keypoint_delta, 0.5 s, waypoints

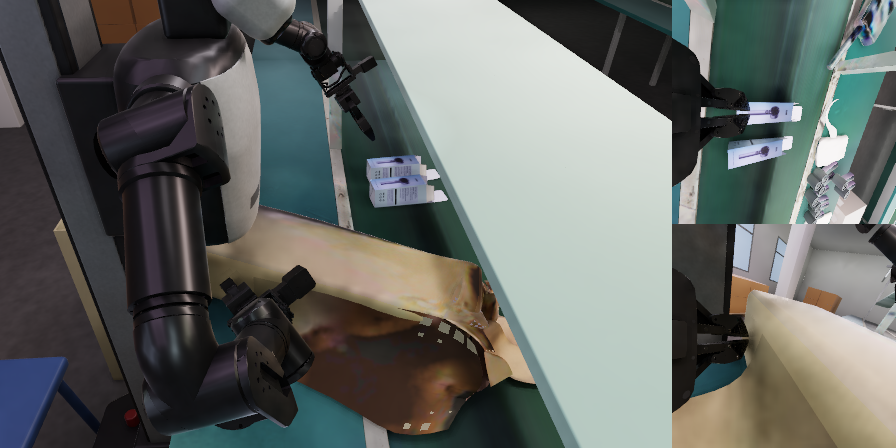R -231 753 810, -42 39 82, 49 86 -16, 3. L 110 694 1421, 56 82 -11, 16 -24 -96, 3. Camera 818, 0 58 81, 100 0 0

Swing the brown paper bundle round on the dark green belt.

R503493521505490506509498505 L500500500500500500500500500
